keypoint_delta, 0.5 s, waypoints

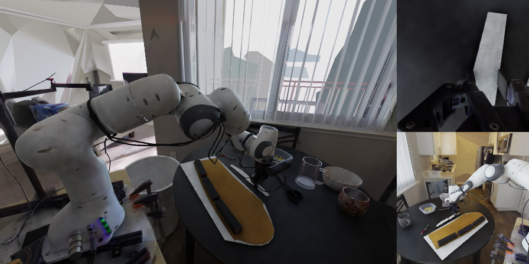R 332 612 695, 0 100 1, -87 0 -49, 33. Camera 627, 0 39 92, 100 0 0

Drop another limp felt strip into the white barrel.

R445391534473499483530499515
